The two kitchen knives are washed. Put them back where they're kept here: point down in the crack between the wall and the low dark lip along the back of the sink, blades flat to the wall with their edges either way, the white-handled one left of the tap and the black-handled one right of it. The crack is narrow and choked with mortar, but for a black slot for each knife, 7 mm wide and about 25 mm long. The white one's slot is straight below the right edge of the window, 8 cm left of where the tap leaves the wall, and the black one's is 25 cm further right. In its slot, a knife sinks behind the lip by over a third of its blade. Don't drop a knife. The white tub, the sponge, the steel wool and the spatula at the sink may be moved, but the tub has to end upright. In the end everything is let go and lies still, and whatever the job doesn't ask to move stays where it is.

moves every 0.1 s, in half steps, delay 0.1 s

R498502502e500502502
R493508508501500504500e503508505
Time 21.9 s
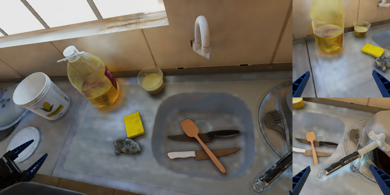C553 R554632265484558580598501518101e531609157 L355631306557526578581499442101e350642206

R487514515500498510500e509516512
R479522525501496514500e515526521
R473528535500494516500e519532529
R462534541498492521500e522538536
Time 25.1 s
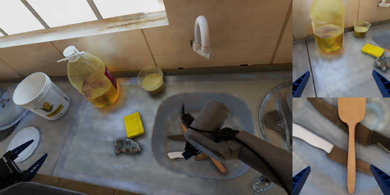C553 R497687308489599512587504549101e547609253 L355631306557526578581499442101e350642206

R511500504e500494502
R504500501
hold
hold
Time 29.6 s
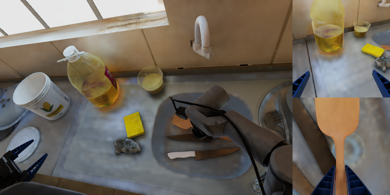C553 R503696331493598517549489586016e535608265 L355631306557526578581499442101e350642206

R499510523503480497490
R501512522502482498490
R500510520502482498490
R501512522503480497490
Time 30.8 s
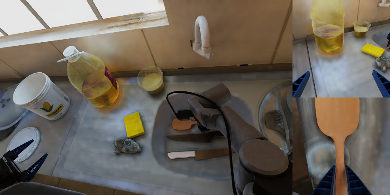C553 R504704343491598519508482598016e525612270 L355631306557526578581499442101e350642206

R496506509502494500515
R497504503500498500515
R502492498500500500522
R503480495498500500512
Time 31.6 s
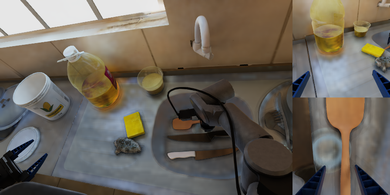C553 R508700341492599515502485599051e527610270 L355631306557526578581499442101e350642206

R518488480493498497507
R520488479493498497500
R518488482495496497500
R518488482495498497500
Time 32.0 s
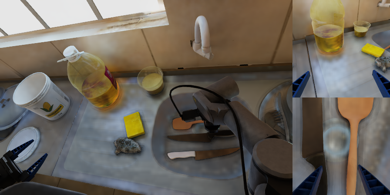C553 R511697337494599511499489599060e530608269 L355631306557526578581499442101e350642206

R516490482495498497500
R511492487
R510494488496498499500
R511494487495498497500
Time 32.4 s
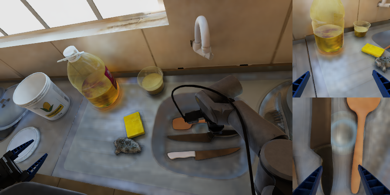C553 R514695334496600508498492600060e532606268 L355631306557526578581499442101e350642206

R514494489495498497500
R512494489
R510494490498500498500
R510494490e504484501
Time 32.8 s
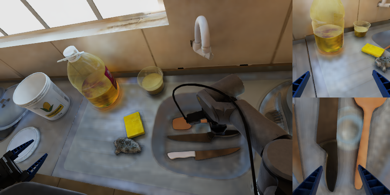C553 R516694332497600505496494600060e533605267 L355631306557526578581499442101e350642206

R508496492498500498500e503482503
R511494495497498497500
R507496494
R507498494
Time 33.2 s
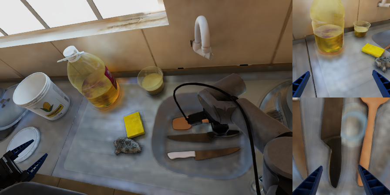C553 R518693330498600504495496600060e534603267 L355631306557526578581499442101e350642206

R507498494498500500500
R507498492
R507498492498500498500
R505498493
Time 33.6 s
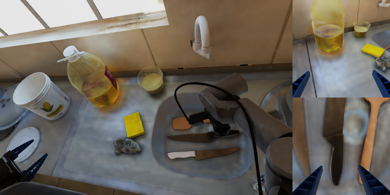C553 R519693329498600503495497600060e535602267 L355631306557526578581499442101e350642206

R505498495
R507498496498500498500e499486504
R507498494e499484504
R508496498
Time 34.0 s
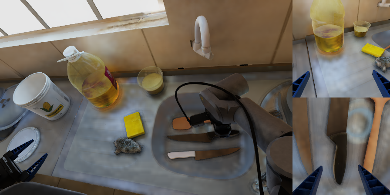C553 R520693328499600501495499600060e535601267 L355631306557526578581499442101e350642206

R505496497498498500500
R505496495
R503498497
hold
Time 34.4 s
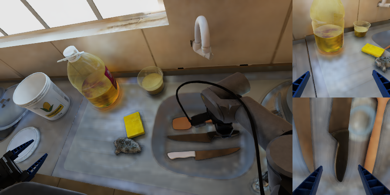C553 R521692327499600500494500600060e535600267 L355631306557526578581499442101e350642206

hold
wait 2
R500512500500500498492
R500524500500500498492
R498532500500500500495
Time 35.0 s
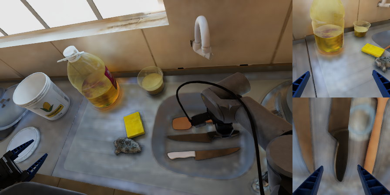C553 R521693327499600500494500600055e535600267 L355631306557526578581499442101e350642206

R500532500
R500532500
R500534498
R500534498
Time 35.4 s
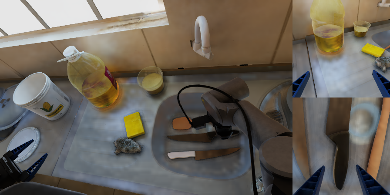C553 R521699327499600500494499600053e533604268 L355631306557526578581499442101e350642206

R500534498
R500534500
R500532500
R500520498500500498460
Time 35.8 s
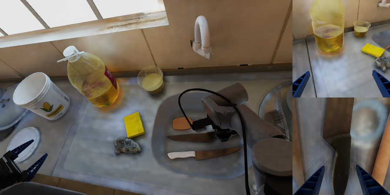C553 R521705327499600500494500600053e531607268 L355631306557526578581499442101e350642206

R500510498500500498460
R500504500500498500461
R500504500500498500467
R500464492500500500467
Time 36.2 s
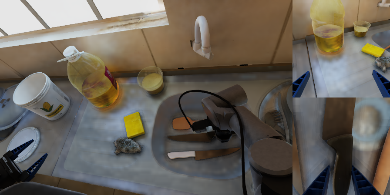C553 R521706327500600500494500600034e531607268 L355631306557526578581499442101e350642206

R503424485500500500467
R510396488
R506394489
R504396489
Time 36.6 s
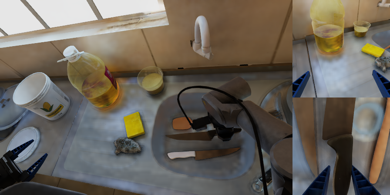C553 R521692324500600499494501600034e537599265 L355631306557526578581499442101e350642206

R506396489
R503436495
R500476502e502476500
Re497488503
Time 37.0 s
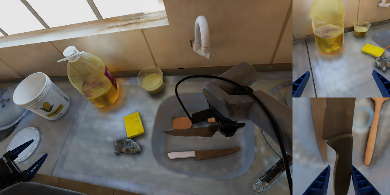C553 R522677322499600500494500600034e542591262 L355631306557526578581499442101e350642206

R503496503
R502498502
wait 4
R506488507508492500490
R512478510518484500490
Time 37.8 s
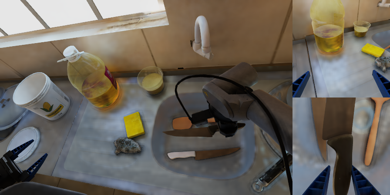C553 R522677322499600500494500600034e542589262 L355631306557526578581499442101e350642206

R517468513525478501490
R519466512527474500490
R521464512528476498490
R521464512528476498490
